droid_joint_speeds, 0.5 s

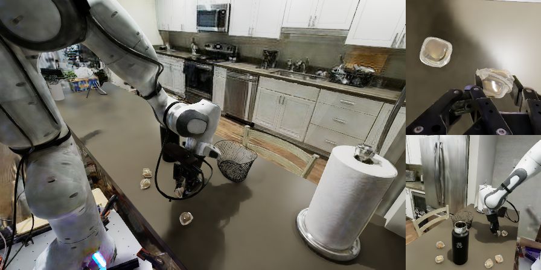R joints -9 -5 -1 -149 -5 121 -7, 311 -73 53, -40 0 -92, 0 100 0, 38. Camera -15 -498 594, 62 62 -48, 72 -70 4

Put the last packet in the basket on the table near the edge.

[-0.01, 0.07, -0.01, -0.11, -0.02, 0.18, 0.01, 0.57]
